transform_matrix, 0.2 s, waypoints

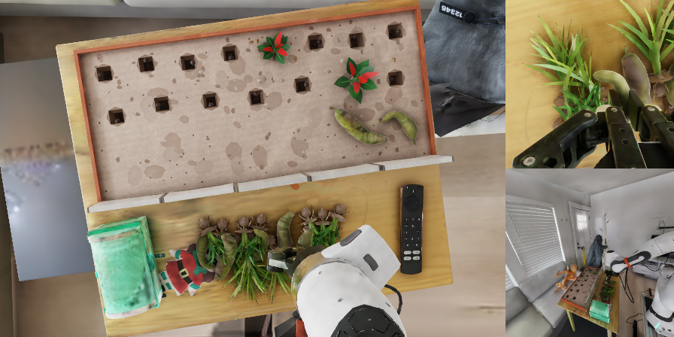R 422 -12 54, 0 0 -100, 8 100 0, 13. Camera 602 102 777, -6 -5 -100, 0 -100 5
matrix: -0.996 0.085 0.004 0.422 0.085 0.996 0.003 -0.012 -0.004 0.004 -1.000 0.054; gripper: 0.013

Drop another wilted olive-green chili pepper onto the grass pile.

matrix: -0.997 0.077 -0.001 0.428 0.077 0.997 0.000 -0.013 0.001 0.000 -1.000 0.054; gripper: 0.000
